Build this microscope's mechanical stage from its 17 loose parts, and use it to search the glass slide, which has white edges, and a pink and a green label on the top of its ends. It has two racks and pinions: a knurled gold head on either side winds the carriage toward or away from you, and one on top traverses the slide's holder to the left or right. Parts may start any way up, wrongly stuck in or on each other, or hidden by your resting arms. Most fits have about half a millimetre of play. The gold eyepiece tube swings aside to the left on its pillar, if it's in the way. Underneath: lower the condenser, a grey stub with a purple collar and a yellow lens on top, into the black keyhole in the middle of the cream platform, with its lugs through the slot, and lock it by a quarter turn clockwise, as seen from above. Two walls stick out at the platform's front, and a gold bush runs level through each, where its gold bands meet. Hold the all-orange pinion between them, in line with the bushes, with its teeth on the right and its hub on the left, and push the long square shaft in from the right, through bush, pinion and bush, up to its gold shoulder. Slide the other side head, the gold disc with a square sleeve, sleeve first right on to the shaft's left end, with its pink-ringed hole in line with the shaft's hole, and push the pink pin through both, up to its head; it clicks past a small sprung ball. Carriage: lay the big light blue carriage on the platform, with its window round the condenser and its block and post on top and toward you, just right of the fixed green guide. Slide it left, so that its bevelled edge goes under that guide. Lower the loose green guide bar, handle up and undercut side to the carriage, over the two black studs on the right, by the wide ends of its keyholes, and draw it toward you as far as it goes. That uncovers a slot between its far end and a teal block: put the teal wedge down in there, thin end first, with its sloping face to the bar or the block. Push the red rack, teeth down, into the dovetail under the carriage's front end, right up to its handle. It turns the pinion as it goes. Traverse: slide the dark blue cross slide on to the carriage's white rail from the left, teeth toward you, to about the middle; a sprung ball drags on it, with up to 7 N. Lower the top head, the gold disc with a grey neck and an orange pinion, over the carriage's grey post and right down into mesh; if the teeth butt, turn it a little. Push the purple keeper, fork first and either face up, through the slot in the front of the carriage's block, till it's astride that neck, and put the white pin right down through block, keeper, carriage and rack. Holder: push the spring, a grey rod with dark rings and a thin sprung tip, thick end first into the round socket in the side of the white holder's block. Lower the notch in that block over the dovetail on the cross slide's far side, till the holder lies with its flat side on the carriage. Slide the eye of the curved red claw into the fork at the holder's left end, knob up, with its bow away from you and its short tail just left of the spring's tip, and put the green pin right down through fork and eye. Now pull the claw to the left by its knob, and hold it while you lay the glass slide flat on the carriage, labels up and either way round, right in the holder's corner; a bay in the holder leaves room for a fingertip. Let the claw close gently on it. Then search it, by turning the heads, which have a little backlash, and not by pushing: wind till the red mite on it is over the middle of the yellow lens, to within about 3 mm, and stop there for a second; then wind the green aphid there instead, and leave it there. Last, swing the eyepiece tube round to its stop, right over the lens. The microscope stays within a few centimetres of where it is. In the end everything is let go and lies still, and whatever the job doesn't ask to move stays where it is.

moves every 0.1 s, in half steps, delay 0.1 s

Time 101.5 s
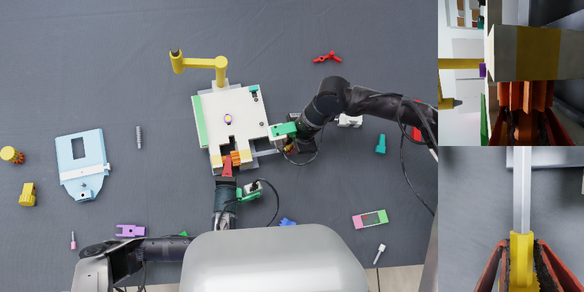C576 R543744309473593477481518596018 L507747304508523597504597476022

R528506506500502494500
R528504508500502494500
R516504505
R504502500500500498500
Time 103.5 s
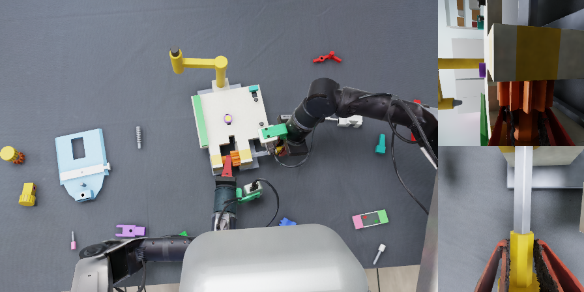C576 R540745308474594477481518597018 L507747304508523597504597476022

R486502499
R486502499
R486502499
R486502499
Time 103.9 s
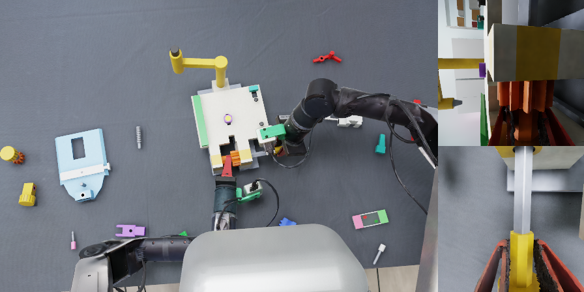C576 R539745308474594477481518597018 L507747304508523597504597476022

R486502499
R488502499
R492502499
R492502499
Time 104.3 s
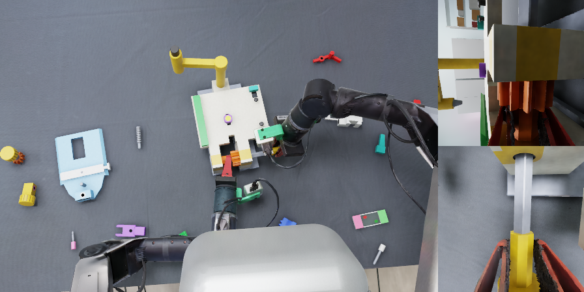C576 R538745308474594477481518596018 L507747304508523597504597476022

R494502502
R496502502
hold
hold
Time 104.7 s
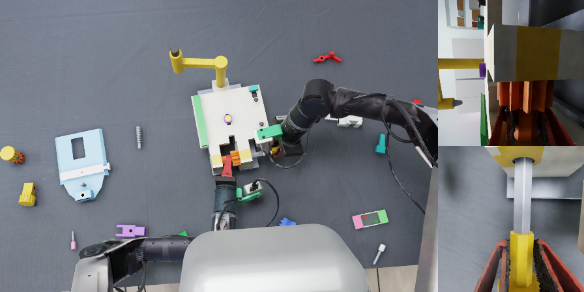C576 R537745308474594477481518596018 L507747304508523597504597476022

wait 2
R492502497
R488502497
R482502497
R482500497
R480500497
R476500496
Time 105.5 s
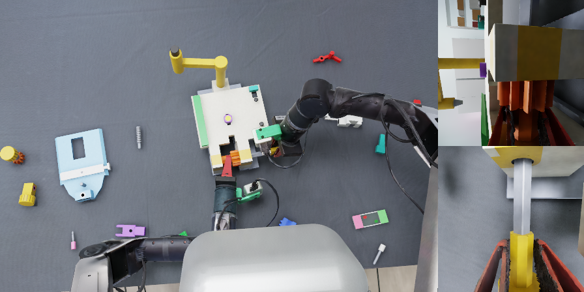C576 R537745308475594477482519597018 L507746304508523597504597477022

R474500496
R474500496
R470500494
R470500494
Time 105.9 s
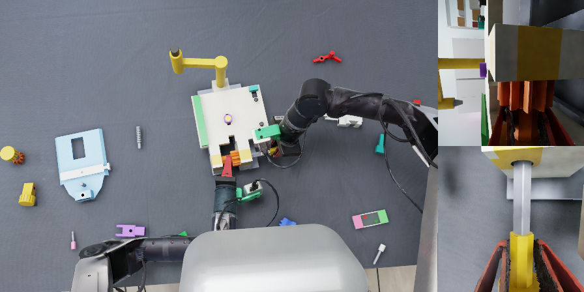C576 R536745308476594477483519597018 L507746304508523597504597477022

R468500494502498506500
R466502494502498506500
R464502494502498506500
R464500494502498506500
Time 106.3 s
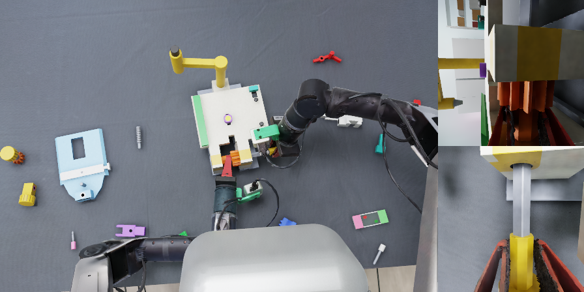C576 R534745307475594477482519597018 L507747304508523597504597476022

R478500496
R488500499
R492500499
R492500499
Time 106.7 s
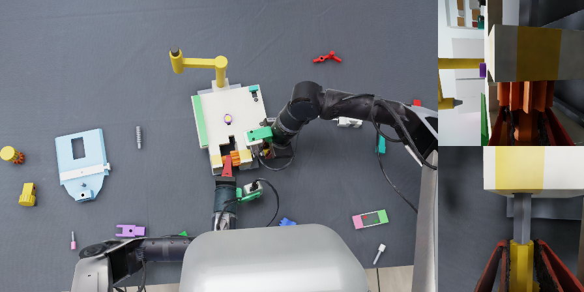C576 R531745307473594477481518596018 L507747304508523597504597476022

R492500499
R492500499
R494500500
R494500500
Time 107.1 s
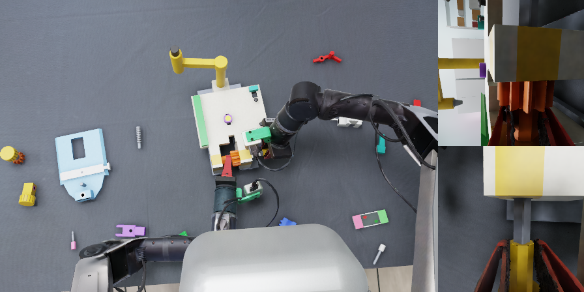C576 R530745307473594477481518597018 L507747304508523597504597476022

R496500500
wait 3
R502498502
R506494504
R506494504
R506496502
R506498502
R506498502
R506496502
R506496502
R504498502
R504498502
R504498502
R504498502
R504498502
R504498502
R504498502
R504498502
R504498502
hold
R500498502
R498498502
R494500500
R492498499
R490498499
R490500499
R488500499
R488500499
R490500497
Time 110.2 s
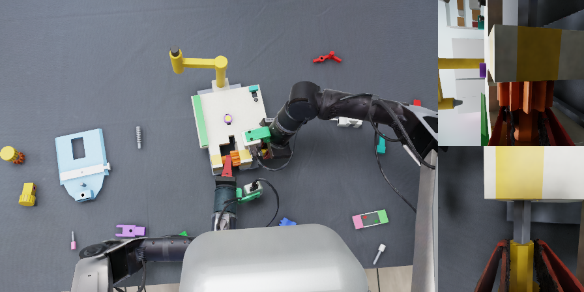C576 R530745306473594477482519597018 L507747304508523597504597476022

R490500497
R490500497
R490500499
R490500499
R490500497
R490500497
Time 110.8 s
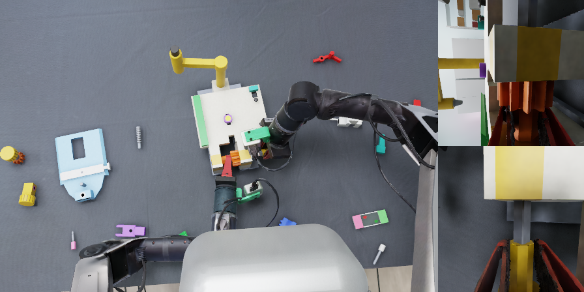C576 R530745306474594477482519597018 L507747304508523597504597476022

R490500497
R492500497
R492500497
R494500500
R496500500
hold
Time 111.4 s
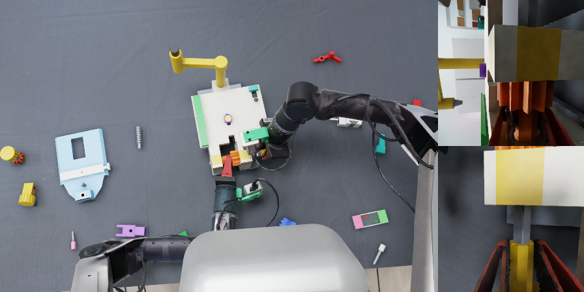C576 R529745306474594477481518597018 L507747304508523597504597476022

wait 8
R498500500
R492500497
R488500495
R486500495
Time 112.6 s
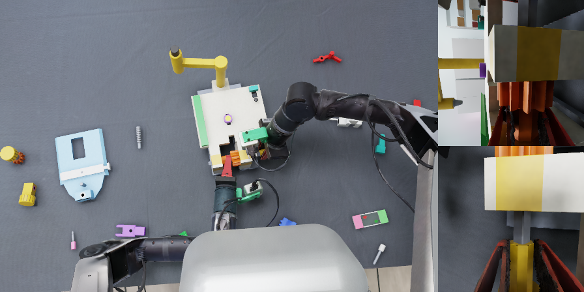C576 R528745306473594477482518597018 L507747304508523597504597476022

R484500495
R484500495
R484500495
R484500495
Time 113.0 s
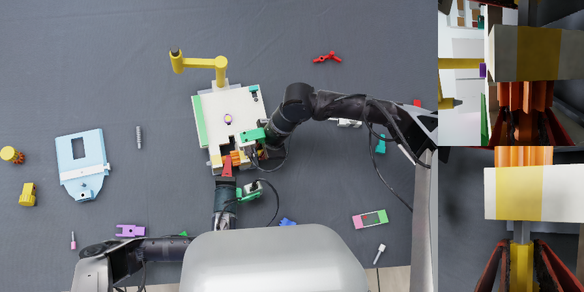C576 R527745306474594477482518597018 L507747304508523597504597476022

R484500495
R484500495
R486500495
R490500495
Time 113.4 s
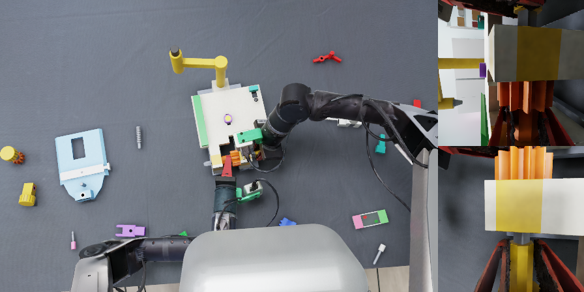C576 R525745306474594477482518597018 L507747304508523597504597476022

R488500495
R488500497
R488502497
R488502495
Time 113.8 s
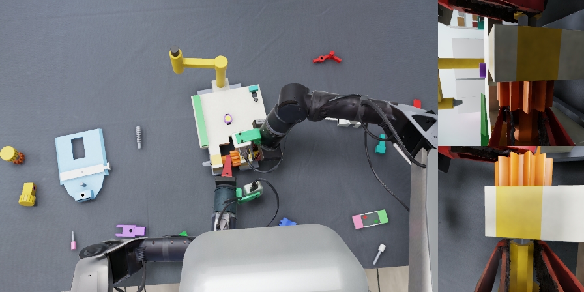C576 R524745305474594477482518597018 L507747304508523597504597476022

R488500495
R488500495
R488500495
R488500495
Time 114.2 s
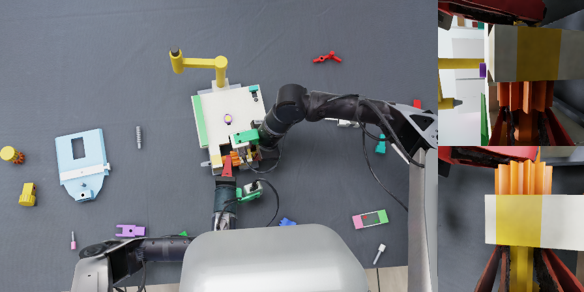C576 R523745305473594477482518597018 L507747304508523597504597476022

R490500495
R490500497
R492500497
R494500498
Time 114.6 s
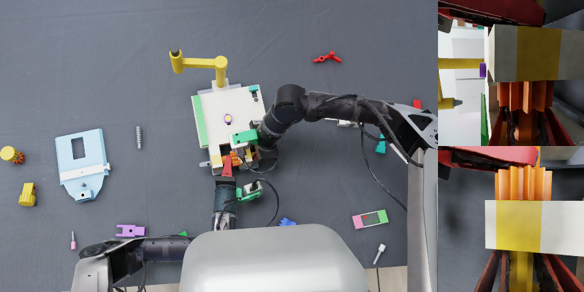C576 R522745305473594477482518597018 L507747304508523597504597476022

R494500498
R496500498
R496502498
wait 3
L500500500500500500534
L500500500500500500534
L496500502500498500522
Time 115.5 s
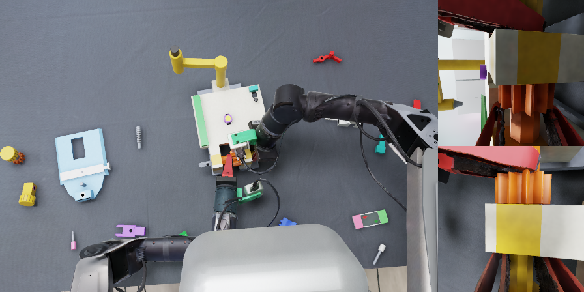C576 R522745305474594477481518597018 L507746304509523597504597477042

L494500502500498500505
L496502502
L496502500
L496502502
L495498490
L496494478
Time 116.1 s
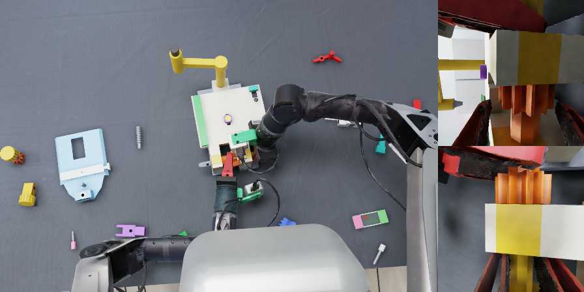C576 R522745305474594477481518597018 L507746304509523597505597476055

L498492470
L498494468
L496496470
L496496474
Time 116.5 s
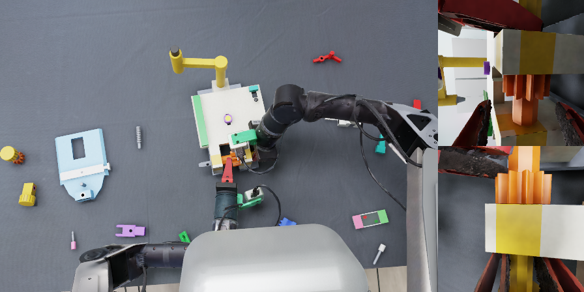C576 R522745305474594477481518597018 L507745300509523597505597476055

L496488478
L497480480
L497476480
L499474486
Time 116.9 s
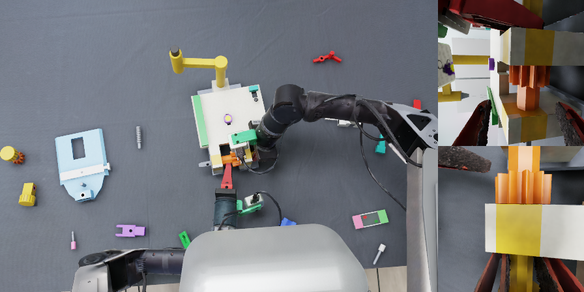C576 R522745305474594477481518597018 L507742296508523597505597476055

L500472494
L502468500
L502472500
L502482502
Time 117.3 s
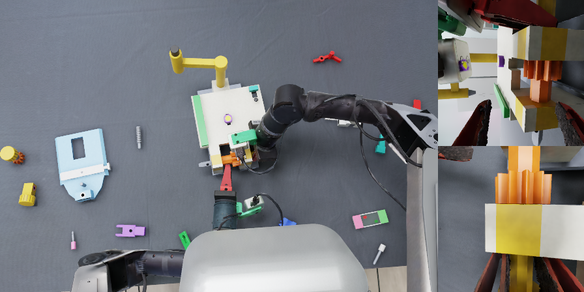C576 R522745305474594477481518597018 L506737294508524597505597476056

L502494502
hold
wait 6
L508500499498504498500
L526502494491512487500
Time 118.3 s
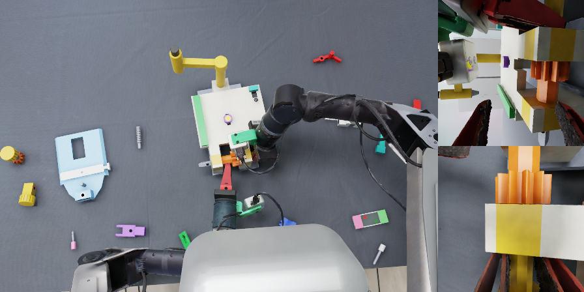C576 R522745305474594477481518597018 L506736295508524597505597476056

L551502488480522475500
L570498477472528466500
L581490466469532460500
L584484452463536459500
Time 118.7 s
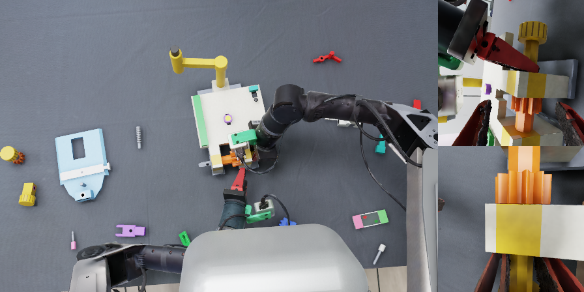C576 R522745305474594477481518597018 L519737290529536589517589458056

L576478441461534461500
L562474440466530466500
L546476447472524474500
L524486468481514487500
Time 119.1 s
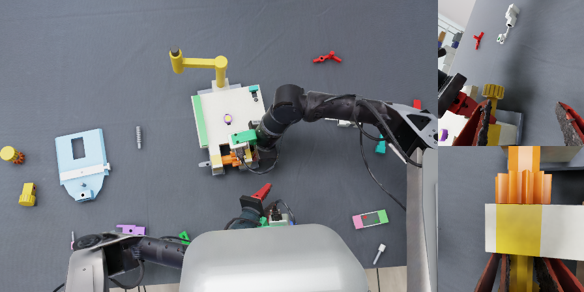C576 R522745305474594477481518597018 L534733277559545567525568431056

L509492491494504494500
hold
hold
hold
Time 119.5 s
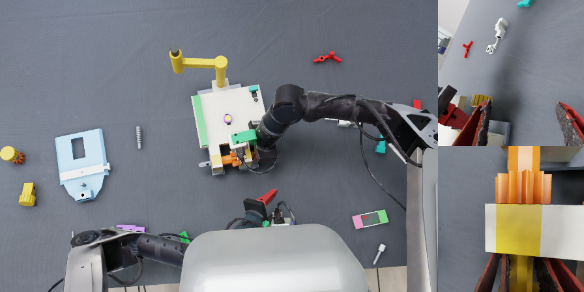C576 R522745305474594477481518597018 L536731274563546562525563427056

hold
L492496505502500498500
L476482522508502497500
L453462543519504493500
L430440561529508490500
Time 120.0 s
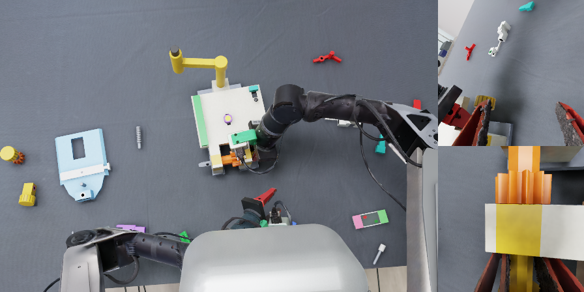C576 R522745305474594477481518597018 L534729276566542562526565428056

L411428564535510490500
L402420559536510495500
L403418545534512496500
L414422532532512498500
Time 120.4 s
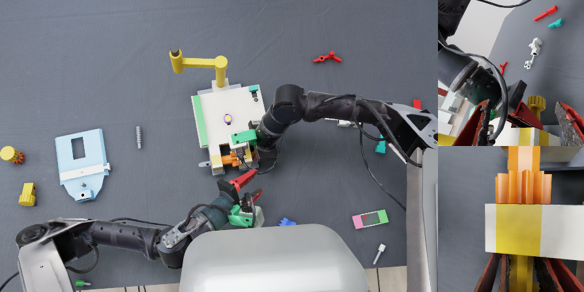C576 R522745305474594477481518597018 L521714285576522562526576441056

L426438521526508502500
L451460513516504503500
L475482508508500503500
L492492503
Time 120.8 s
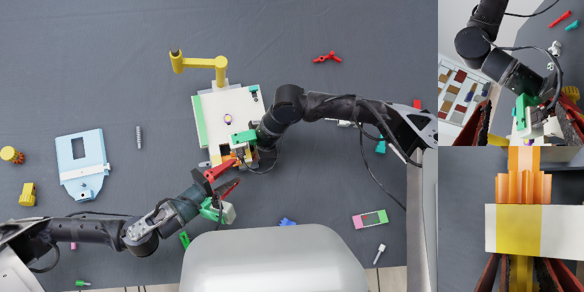C576 R522745305474594477481518597018 L510704288579513560523584451056

hold
hold
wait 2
L496504506498500500500
L479522517492496503500
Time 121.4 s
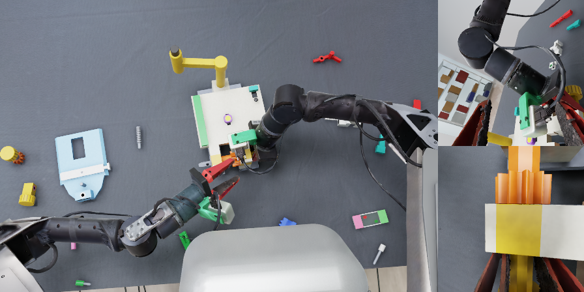C576 R522745305474594477481518597018 L509703288579513560523584452056

L454548533483488509500
L422574551473478514500
L392590561465470518500
L361600567461462519500
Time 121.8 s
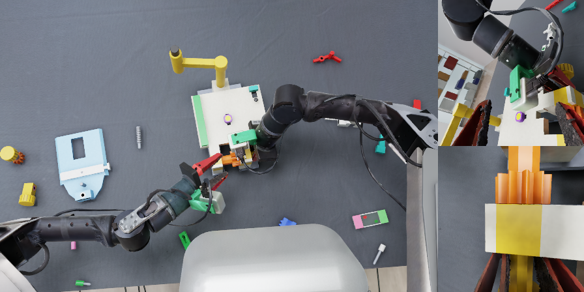C576 R522745305474594477481518597018 L498715295571528564523576440056

L331602566457456519500
L303602559455448517500
L276592549453440515500
L259582529453436513500
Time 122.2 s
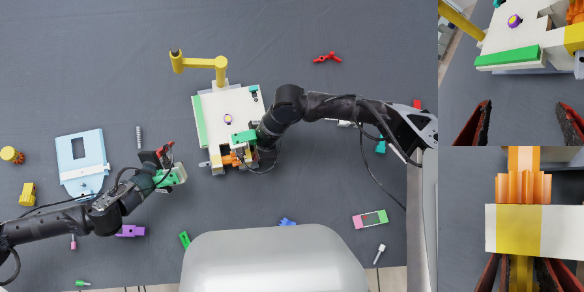C576 R522745305474594477481518597018 L470732304550553569536560428056

L249564513455430509500
L244548492458426505500
L249532473464424501500
L260516457468424498500
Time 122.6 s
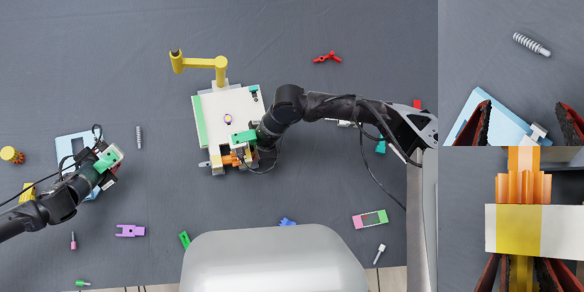C576 R522745305474594477481518597018 L426745306517576562567538436056

L279504443472428494500
L300492436478430492500
L326484434482436493500
L356482436486444493500
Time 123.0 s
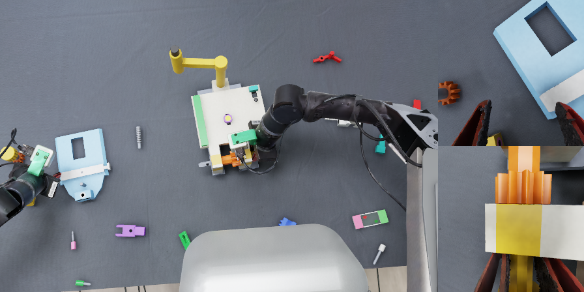C576 R522745305474594477481518597018 L387747296495587549592523469056

L386482444490452493500
L417484456494464496500
L448488472498478498500
L473494486498490500500
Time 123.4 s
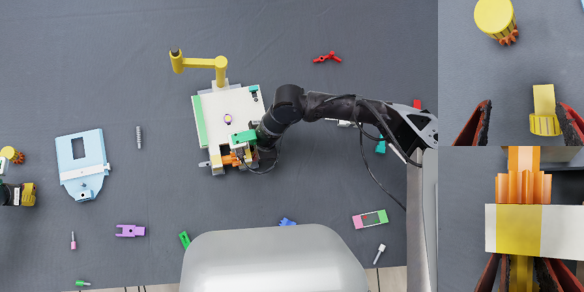C576 R522745305474594477481518597018 L368744287486590541598518494056

L488498495
L494500498
L494500498
L494502498
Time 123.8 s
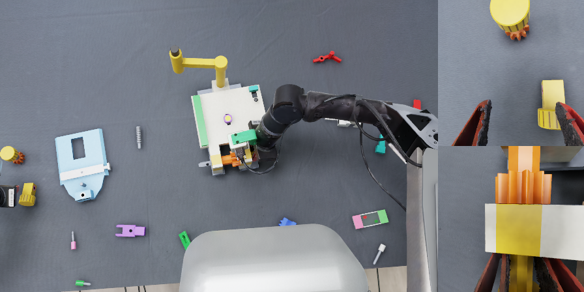C576 R522745305474594477481518597018 L366743286485590540598518497056

L496502498
hold
L517510493495500492500
L553522484485500479500
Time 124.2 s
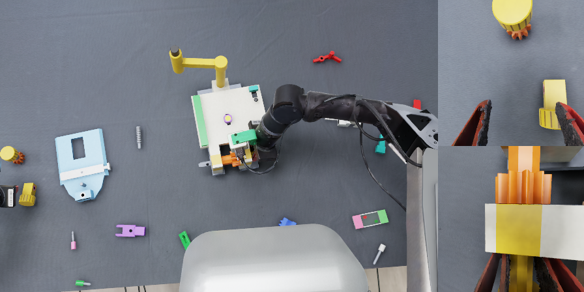C576 R522745305474594477481518597018 L366743285486591539599516498056

L561524484484500477500
L540514495491502487500
L514504501
L504502502
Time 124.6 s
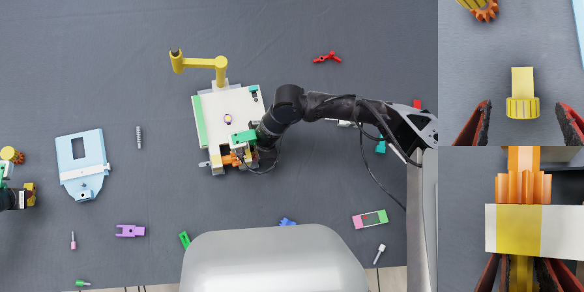C576 R522745305474594477481518597018 L374747283496595532600505498056

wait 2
L502510502500498498492
L502520504498496496492
L502526506498494496495
L504526504496496496500
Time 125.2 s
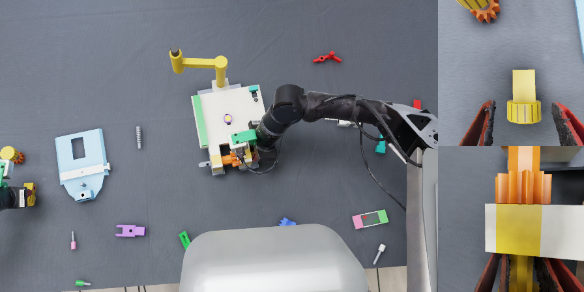C576 R522745305474594477481518597018 L374748284496595532600504499049

L506524502496496496500
L504522502
L504522502498498498500
L504520502498496496500
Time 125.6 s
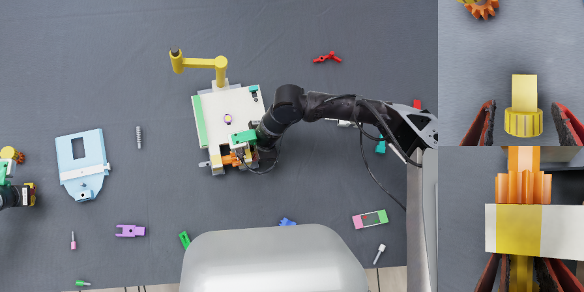C576 R522745305474594477481518597018 L374752285497595530600503501049

L504518502
L504512500
L504512498
L502512500
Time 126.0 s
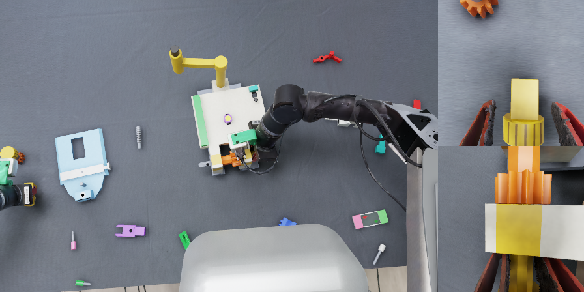C576 R522745305474594477481518597018 L374754285498596529600501502049

L500514500
L502512500
L502512500
L502512500
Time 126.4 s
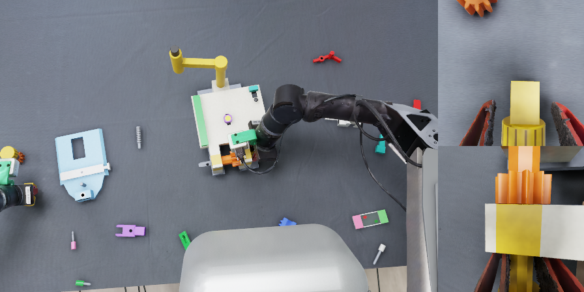C576 R522745305474594477481518597018 L374755286498596529600501503049

L502510500
L502510500
L502510500
L500510500
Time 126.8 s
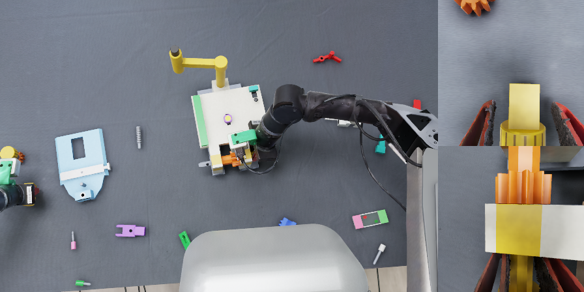C576 R522745305474594477481518597018 L374757286499596529600500503049

L500510500
L500508500
L502508500
L502510500
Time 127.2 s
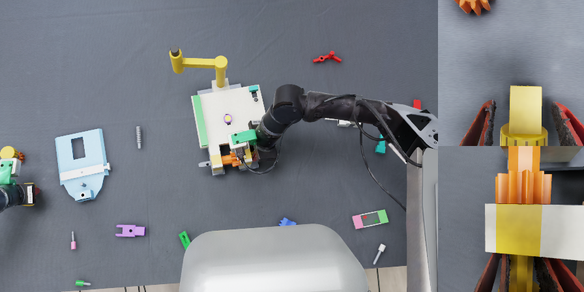C576 R522745305474594477481518597018 L374758286499596529600500503049

L502510500
L500510500
L500508500
L500506500
